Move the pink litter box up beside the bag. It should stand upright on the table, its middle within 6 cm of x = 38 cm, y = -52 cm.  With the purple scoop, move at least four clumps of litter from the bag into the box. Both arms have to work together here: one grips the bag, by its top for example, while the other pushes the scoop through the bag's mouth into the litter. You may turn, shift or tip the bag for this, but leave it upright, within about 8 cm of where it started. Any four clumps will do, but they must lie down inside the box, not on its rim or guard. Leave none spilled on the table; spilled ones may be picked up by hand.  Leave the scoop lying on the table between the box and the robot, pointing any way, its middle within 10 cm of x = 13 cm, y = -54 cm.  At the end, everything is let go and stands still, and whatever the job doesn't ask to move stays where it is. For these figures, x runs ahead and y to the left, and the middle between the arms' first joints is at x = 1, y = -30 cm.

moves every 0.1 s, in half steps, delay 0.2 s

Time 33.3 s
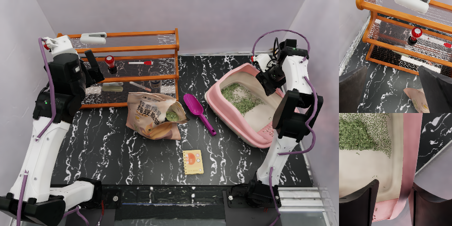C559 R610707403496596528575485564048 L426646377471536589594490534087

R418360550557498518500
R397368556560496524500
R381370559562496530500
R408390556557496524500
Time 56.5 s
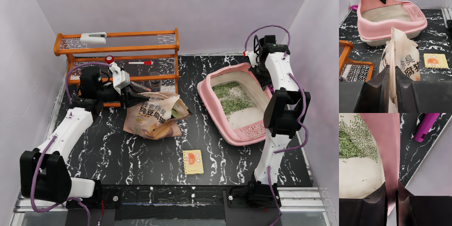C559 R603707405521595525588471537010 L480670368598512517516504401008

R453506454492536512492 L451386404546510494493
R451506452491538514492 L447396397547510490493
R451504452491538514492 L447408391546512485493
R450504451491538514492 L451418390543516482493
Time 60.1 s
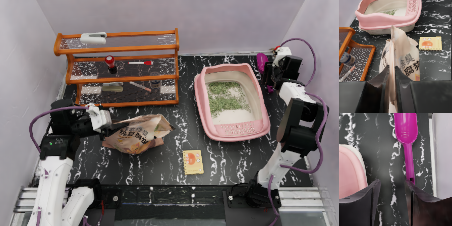C559 R611707423503552585600494500042 L465668341593518533528526407007

R538482554565492503500 L503496494
R537480547564492502500 L503496494
R530478533558492501500 L502496496
R524472521554492500500 L502496496
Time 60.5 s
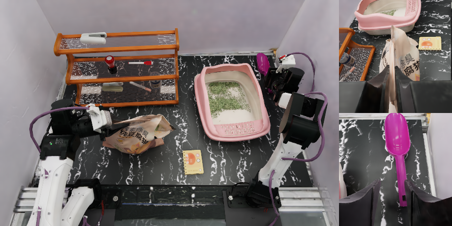C559 R618715429500533594600499500042 L466668340593518532527526407007

R518466511545492499500 L502496496
R512454510538492498500 L502496496
R510454508534494496500 L502496496
R508458503529494496500 L502496496
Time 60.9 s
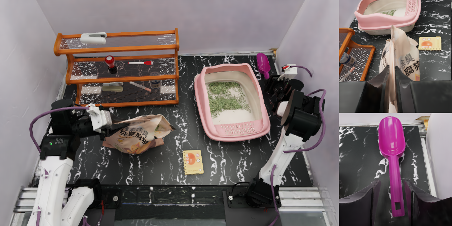C559 R621721431498517598600502502042 L466668340593518532527526407007

R507470499524496497500 L502496496
R510480496520496498500 L502496496
R510482496520496498500 L500496497
R510482496520496498500 L500494500
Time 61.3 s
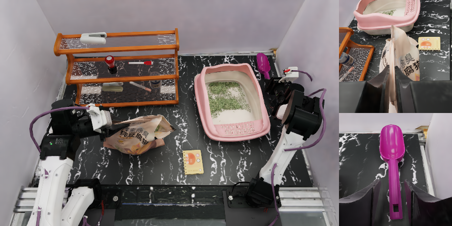C559 R622720431496508600600501504042 L466668340593519532527524407007

R509482495520498498500 L498492504506500500494
R507476499517498498500 L500492506508500500494
R507472502514498498500 L498492507508500500494
R507466505513500496500 L498490507508500500494
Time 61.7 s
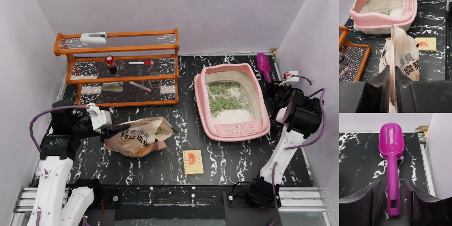C559 R622723429494504600600502506042 L466668339593519531527521406007

R508468503511500498500 L498492507508500500494
R508470503510500496500 L498492507508500500494
R508472503509500498500 L498492507508500500494
R508476503509500498500 L498492507508500500494
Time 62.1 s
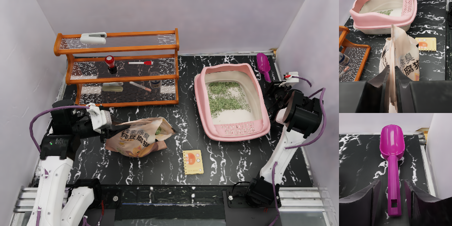C559 R622722429494502600600501506042 L466668339593519530527521406007

R506480503506500497500 L498492507508500500494
R504482504 L500492506508500500494
R501488504 L500494506507500502494
R501488504 L498494504507498502494
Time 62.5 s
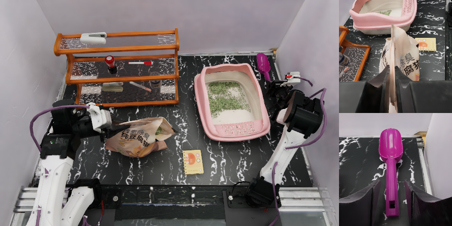C559 R623720429494499600600501506042 L466669339594518530526520406007

R501488504 L497494506507498502494
R501488504 L497494506507498502494
R501490504 L498494504507498502494
R501490504 L500494503507500502494
R501492501 L498494504507500502494
R500494500 L498494504507498502494
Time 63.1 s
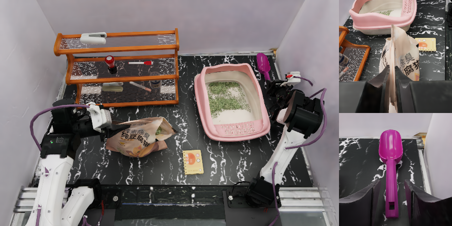C559 R623720429494499600600500506042 L466669339594518530526520406007

L498494504506498500494
L500494503
L498494504
L498494504
L498494504
L498494504
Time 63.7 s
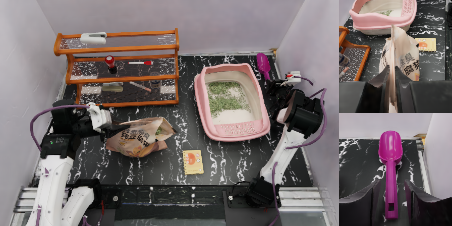C559 R623719430494499600600500506042 L466669339594518530526520406007

L500494503
L500494503
R500506500 L500496503
R500504500 L499496501
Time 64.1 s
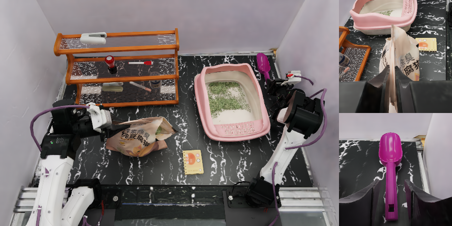C559 R623718430494498600600500506042 L466669340594518530526521406007

R500504500 L500496500
R500504500 L501496499
L501496499
R494522517500496500500 L506484492500506497494
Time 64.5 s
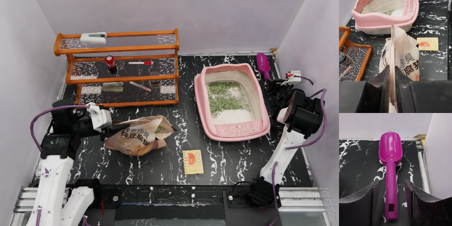C559 R623719430494498600600500506042 L466669340593518531527522406007

R488540535500492500500 L509472486502508496494
R485556546500490500500 L509468489499506499494
R482584546497490503500 L509462495499504501494
R477590529493492504500 L508458500497504508494
R479574519494494503500 L511454506495502513494
R484546509497496503460 L509458510496500517494
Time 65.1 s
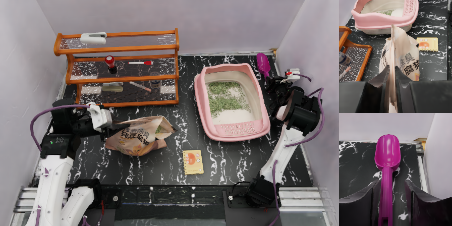C559 R624722436491497600600499509042 L466668340593519531527521406007

R490528507500498500460 L509468513498498518494
R492496500497498503472 L505476512498498518494
R490468495494498503481 L505480512496498517494
R490450492493498504481 L504482507496498514494
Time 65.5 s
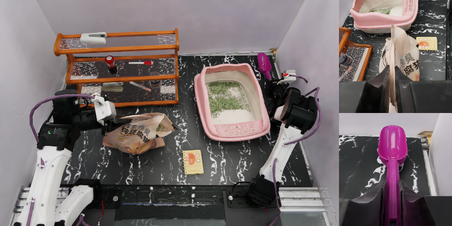C559 R623726437490498599599500510020 L468664342592526529525521405007

R491424487494496503481 L504482504499498511494
R489408485 L506482500501500510494
R488416481496496501490 L504482502502500509494
R478428479489494499490 L503486500501500507494
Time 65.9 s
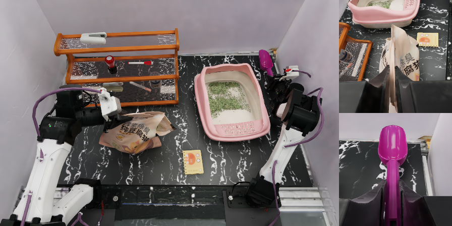C559 R622718437489500599599501511020 L469664344590532530524519405007

R473438476483494499490 L501490499498500507494
R471454477482492498490 L500492497
R459460475480488493490 L499496496494500505494
R446470473476484489490 L497502494491500505494
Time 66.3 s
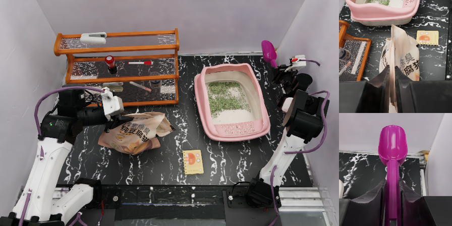C559 R620701435487500599599500513020 L469665344589535529524519405007

R442482475475484487490 L498506491490498507494
R428480471477480486490 L498510491488498508494
R421478469477476483490 L496514490485498508494
R420478465477474483490 L496518490484498509494
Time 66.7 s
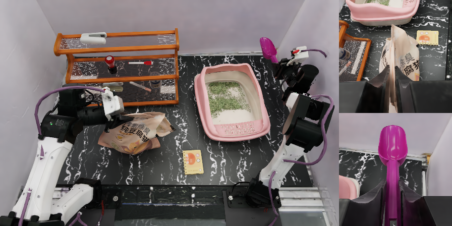C559 R615692431482508598598496518020 L469665344589535529524519405007

R418478458478474482490 L496518490484498509494
R420472454481474482490 L496518490485498508494
R422468452483472481490 L496518490485498508494
R442480466487478485490 L496518490485498508494
